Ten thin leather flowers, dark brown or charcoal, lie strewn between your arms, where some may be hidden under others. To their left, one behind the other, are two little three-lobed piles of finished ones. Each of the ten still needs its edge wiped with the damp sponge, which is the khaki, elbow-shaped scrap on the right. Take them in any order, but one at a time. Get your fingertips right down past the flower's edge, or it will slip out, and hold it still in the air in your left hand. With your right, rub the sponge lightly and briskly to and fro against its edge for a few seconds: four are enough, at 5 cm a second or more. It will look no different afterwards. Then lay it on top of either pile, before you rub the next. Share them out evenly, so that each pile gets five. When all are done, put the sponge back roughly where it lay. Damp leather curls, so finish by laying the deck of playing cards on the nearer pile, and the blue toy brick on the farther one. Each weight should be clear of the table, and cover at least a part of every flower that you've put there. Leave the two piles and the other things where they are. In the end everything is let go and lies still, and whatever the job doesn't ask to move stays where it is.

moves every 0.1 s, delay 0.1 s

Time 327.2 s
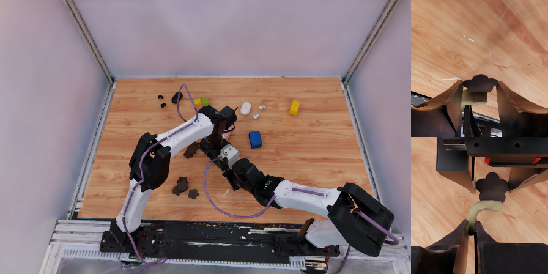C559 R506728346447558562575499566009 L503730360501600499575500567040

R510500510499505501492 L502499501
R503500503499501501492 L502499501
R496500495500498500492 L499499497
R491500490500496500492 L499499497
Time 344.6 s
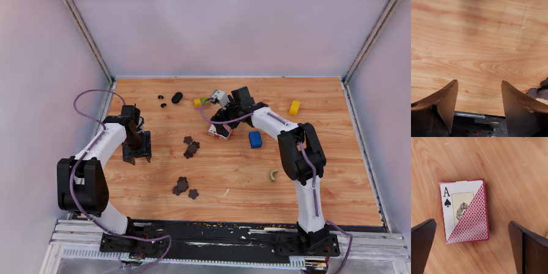C559 R505730404440570539553498585090 L427726362498598517599500514052

R486504496497493501500
R488503494497494501500
R490501492498495501500
R490501492498495502500
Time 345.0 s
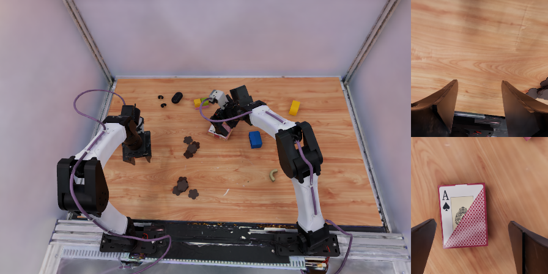C559 R504731405439570537551498586090 L427726362498598517599500514052

R490501492498495502500
R489501492498495502500
R490501493498496502500
R493501495499497501500
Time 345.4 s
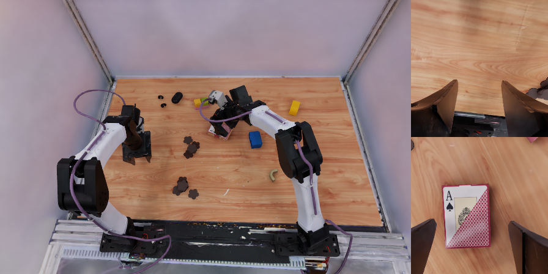C559 R503731404438570535548500587090 L427726362498598517599500514052

R496501498
hold
R501500502
R502500502
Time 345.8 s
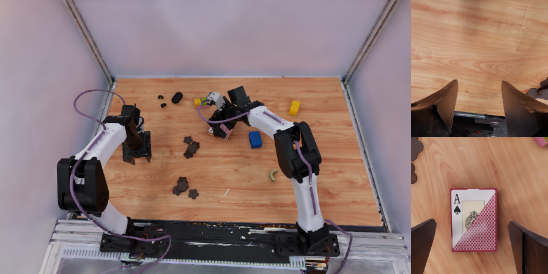C559 R501731403436570533546501589090 L427726362498599517599500514052

R502500501
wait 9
R501504501
R500508501
R500514501
R500518501
R501521501
R501522499
R501520499
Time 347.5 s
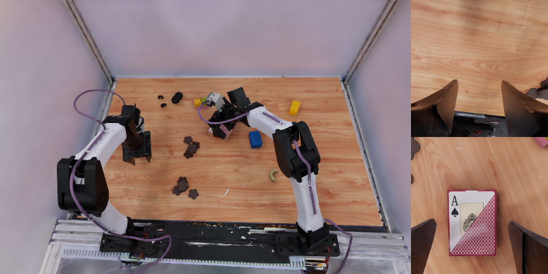C559 R501734404436570533546500589090 L427726362498599517599500514052

R501518499
R501517500
R501518500
R501515499
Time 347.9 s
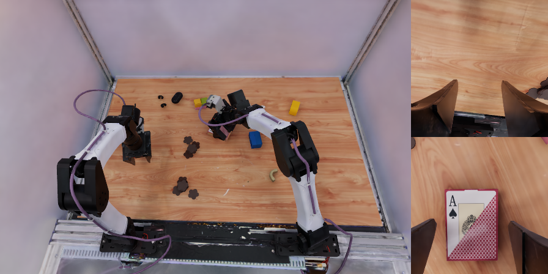C559 R501737404436570533546500589090 L427726362498599517599500514052

R502513499
R502510498
R502509499
R502509498
